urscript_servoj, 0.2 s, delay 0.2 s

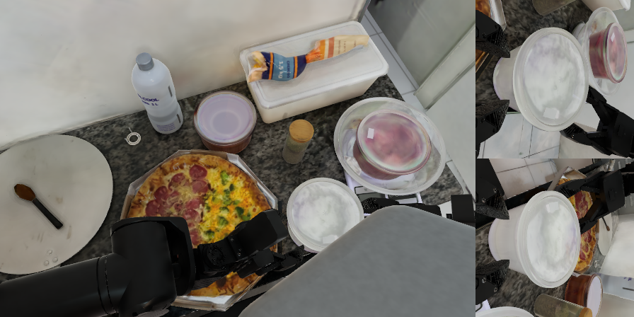R joints -104 -132 146 -136 -27 -3 37, 222 -219 63, 44 73 -52, 86 -52 0, 58. L joints -72 48 -102 -136 67 31 12, 248 -95 63, 9 -78 -62, -99 -11 0, 59. Camera 151 62 754, 39 -14 -91, -33 -94 0
servoj([-1.8178, -2.3047, 2.5564, -2.3690, -0.4747, -0.0573, 0.6453]) # right
rq_move(96) # right
servoj([-1.2630, 0.8308, -1.7746, -2.3771, 1.1638, 0.5421, 0.2066]) # left
rq_move(93) # left

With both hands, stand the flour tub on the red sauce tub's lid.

servoj([-1.8065, -2.3101, 2.5370, -2.3963, -0.4854, -0.0550, 0.6596]) # right
rq_move(103) # right
servoj([-1.2683, 0.8252, -1.7657, -2.3936, 1.1874, 0.5478, 0.2164]) # left
rq_move(103) # left
